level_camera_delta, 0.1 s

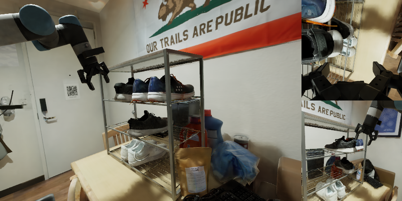R -247 -14 672, 26 94 24, -56 35 -75, 85. Camera 506, -1 12 99, 100 7 0

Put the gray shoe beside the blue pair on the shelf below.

R516461533512514500500
